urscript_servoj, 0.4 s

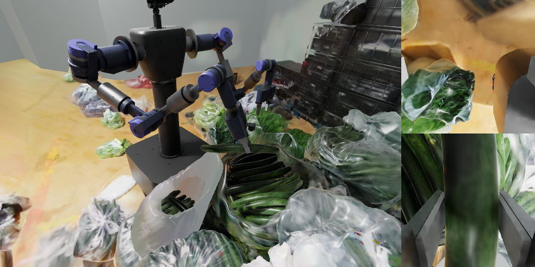R joints 159 -94 -89 -61 3 103 -15, 688 -99 931, 41 19 -89, 55 -83 7, 34. L joints 58 83 -91 -108 -12 139 -18, 417 463 788, 0 -1 -100, -4 -100 1, 90. Camera 1011 -644 1411, -61 55 -56, 67 74 0
servoj([2.7713, -1.6328, -1.5583, -1.0705, 0.0503, 1.7978, -0.2611]) # right
rq_move(159) # right
servoj([1.0143, 1.4474, -1.5915, -1.8866, -0.2133, 2.4262, -0.3180]) # left
rq_move(1) # left

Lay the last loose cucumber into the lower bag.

servoj([2.6925, -1.5969, -1.5491, -1.1930, 0.0586, 1.8865, -0.2131]) # right
rq_move(255) # right
